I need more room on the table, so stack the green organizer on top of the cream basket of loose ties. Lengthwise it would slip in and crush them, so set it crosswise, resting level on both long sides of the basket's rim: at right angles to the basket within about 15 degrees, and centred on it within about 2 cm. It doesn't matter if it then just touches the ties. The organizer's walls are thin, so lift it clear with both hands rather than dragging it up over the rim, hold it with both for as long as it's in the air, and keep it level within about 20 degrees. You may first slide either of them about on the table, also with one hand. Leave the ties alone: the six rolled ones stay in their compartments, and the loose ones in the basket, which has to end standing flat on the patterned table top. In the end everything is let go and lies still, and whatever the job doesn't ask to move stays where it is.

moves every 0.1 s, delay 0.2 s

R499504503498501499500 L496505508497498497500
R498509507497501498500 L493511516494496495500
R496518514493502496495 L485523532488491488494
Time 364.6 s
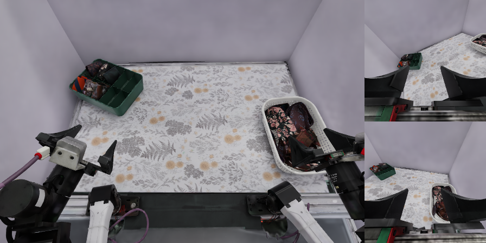C559 R579618315477495597597496523093 L444613312530498595592527472093

R495527521490503494495 L478530547483486483494
R495536528486505492491 L471537559479481479490
R495543533483506490494 L466538565479477477494
R498548535481507490490 L463538565480473477490
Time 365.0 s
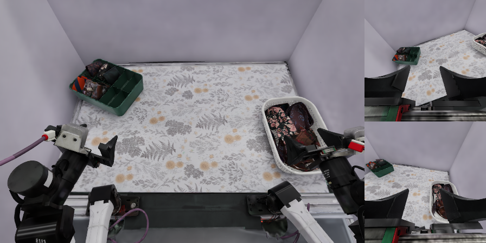C559 R577626320478505598597494522087 L439625323522514596597511476086

R500549536480508490493 L463537563482470478494
R503550535480507492488 L462534562485467480489
R504548534480506493492 L462534562486466481493
R507547534481506495486 L462534562488464483488
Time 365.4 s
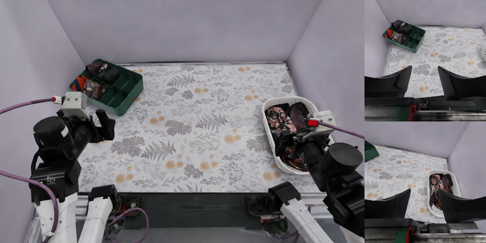C559 R577643330489531594598487516075 L429642342503541591599487503075

R507545534482504496491 L461534562489463485492
R508544533482503498489 L460532562490461489486
R511544533483504499495 L460528564492460491491
R511539531486504500500 L459520569495458496493
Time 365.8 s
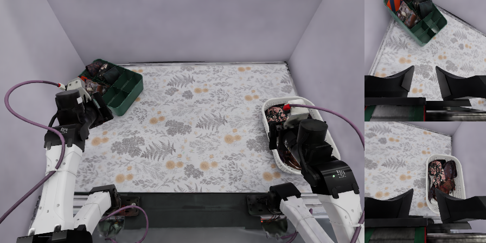C559 R580660338498554584598484512061 L420660357485563576591478536062

R510536529488503500500 L458519573497458499500
R509527526492502501500 L461519568498461502500
R509520524495502501500 L464518561499465505500
R506513520499501501500 L472509545501473506500
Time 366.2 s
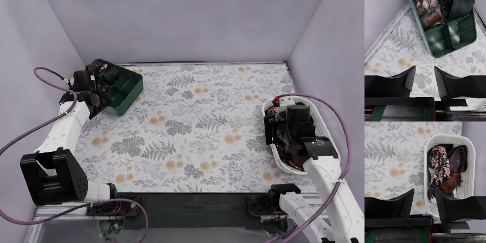C559 R584676345504573569598485510057 L409675376465577553570484569054

R504507517501501501500 L479502533502479506500
R502501512503500500500 L487494516502486504500
R502498509504500500500 L492489507502491504500
R502495507504500500500 L496487501502495503500
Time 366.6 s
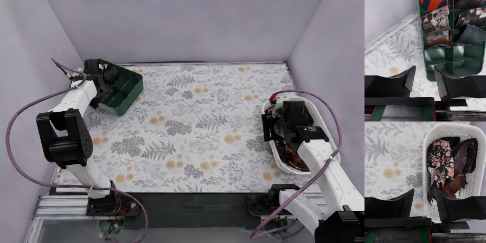C559 R586683349505579562599487509057 L401684392450577539551489586054

R502495505504500500500 L497488500502496503500
R502495504504500500500 L498488501502497503500
R501495504503500500500 L498488501502498503500
R501496504503500500500 L499489502502498502500
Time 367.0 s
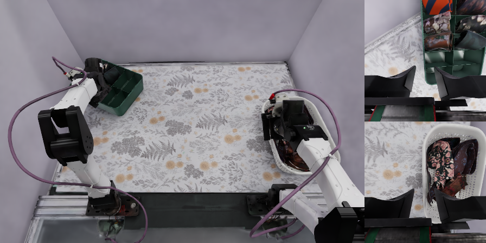C559 R586683350505578562599487509057 L400683392448577537548490587054

R500496503 L499491502
R500497502 L499494501
L500496500
hold
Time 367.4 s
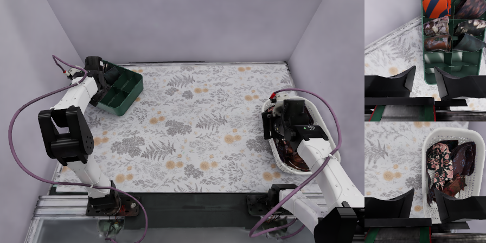C559 R586682351505577564599486509057 L400681392446576537546489588054

hold
hold
hold
hold
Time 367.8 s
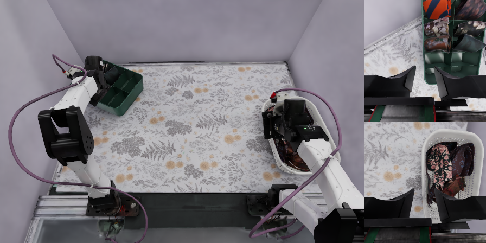C559 R586682351505576565599486509057 L400681392446576537546490588054

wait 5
R502506502498500500500 L499506503499500500500
R504511506 L498514505498500500500
R504524509495500500500 L496529507495500499500
R503533511494500500500 L493544509492499499500
R500534511494499500500 L491555510490498499500
R500529511496499500500 L489558508489498499500
R500520511498500500500 L490546506492498499500
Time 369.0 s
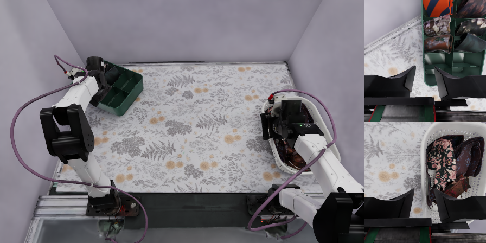C559 R587691352505582557599487509057 L400688393447578533546494589054

R500514511 L489534507495498499500
R500508509 L489521507
R499504506 L490515506
R499501504 L492514503
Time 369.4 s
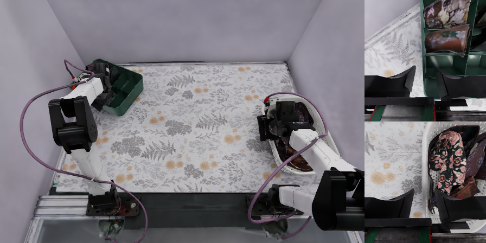C559 R587697354505583555599487510057 L399697394447580527546500589054

R499500502 L494514502
L494514502
L494513501
L496509501
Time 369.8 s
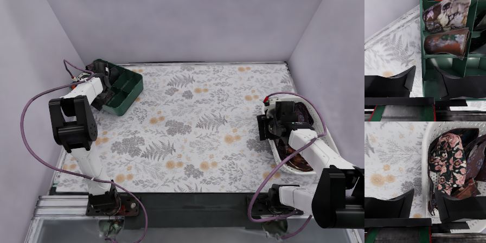C559 R587697355505583556599487510057 L398698395447580527545500589054

L499503501
hold
L502499501
hold
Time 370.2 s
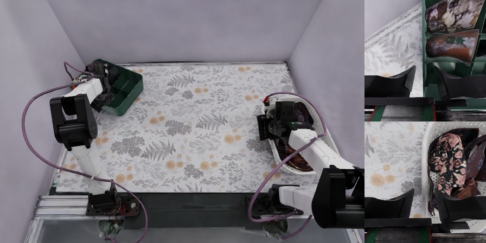C559 R587697355505582556599487510057 L397701395447581525544501590054

hold
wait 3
R500500500499500500460 L501500499500500500460
R500500500500500500460 L501499499500500500460
R500500500500500500460 L500500499500500500460
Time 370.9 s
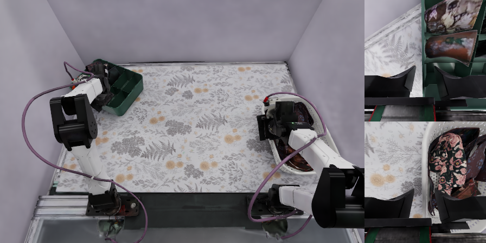C559 R587697355505583556599487510047 L397701395447581526544501590043

R500499501500500500482 L500500499500500500484
R500499500500500501487 L500500499500500500491
R499499500500500501489 L500500496
R499499500500500501489 L500501494496502501500
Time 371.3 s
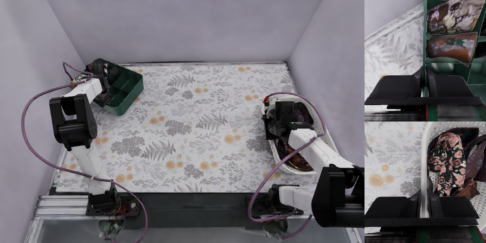C559 R588697356506583556599487509012 L397700396447581527542497590004

R498500500500499501489 L500501494496502502500
R494499499500497501490 L502502491496504502497
R489498498500495500490 L503502489497506502497
R479498496500490500490 L508502482497512502497
R470498494500485501490 L513502475496517502497
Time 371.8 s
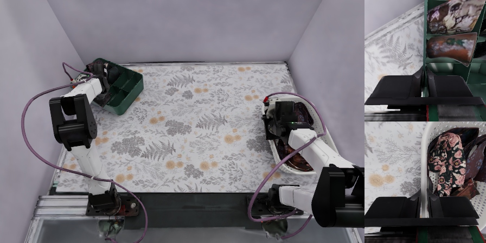C559 R588697356506583556599486510012 L397701396448580528543496590004

R460498491500480502490 L518501470495524502497
R455500490500476502490 L522501467493528503497
R453501489499474503490 L526501468493532502497
R451502488498472503491 L530502471494534502497
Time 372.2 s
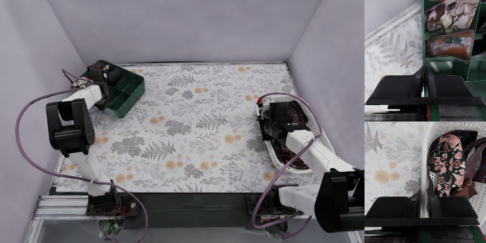C559 R580696355501582557596484522011 L399700390450579536553494585003

R453502488498471504491 L533504473494535502497
R453503487498471503491 L535505475494536502497
R454502487498470503491 L536505478494537502497
R455502487498470503491 L537505479494537501497
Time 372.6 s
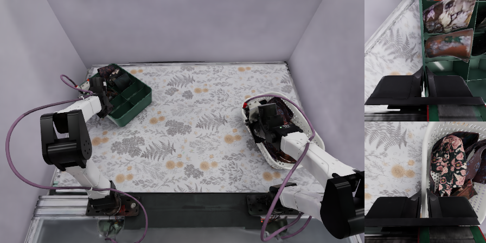C559 R569696353488582556589483543011 L405699383459579546571496571004

R457502488498469503491 L538506479494537501497
R458502489497469503491 L540506479495537501497
R458502490497469503491 L542508479495537502497
R456501492497468504491 L544508480495538501497
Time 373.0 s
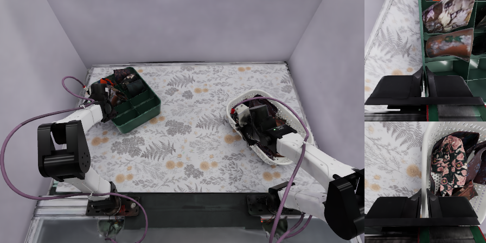C559 R559697351476582551576483562011 L412699378470578555586497551004

R455499492497467505490 L544509481495537501497
R456498492497467505490 L544509481494537501497
R460498491496469505490 L542510482494534501497
R464498490496472505490 L540510482495532501496
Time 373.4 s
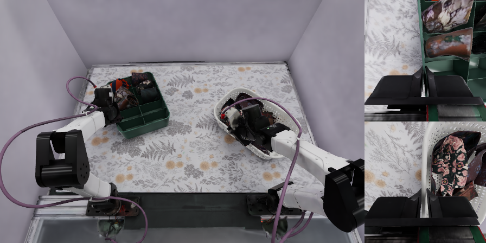C559 R551697351466583545560482578011 L422698375485578561596498527004

R469498490496476505490 L533511482495527501496
R474499489495480504491 L528511482494523501496
R478499488495484504540 L520510484495518501496
R482499488495487504540 L514510485495514501496
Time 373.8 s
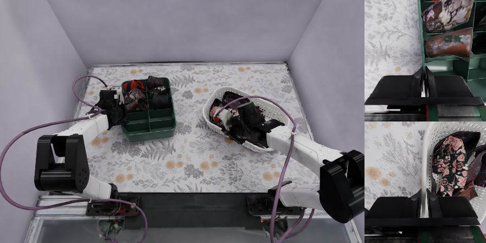C559 R546697352460583539547482586011 L429698374496578563600498509004

R486498489496490504540 L511510486495511502497
R492496496499493502513 L510510486495510502497
R494495498500495501509 L509510486495510502497
R496495500501497500500 L509510486495510502497
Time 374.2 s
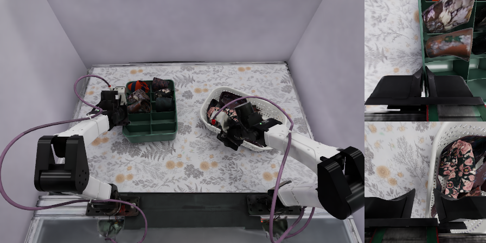C559 R541698349453583530539489591056 L431698374499578563600498504004

R497496502 L508510487495509502497
R499498501 L506510489495507502496
L503509491495505501496
R503489500 L500507492496503501496
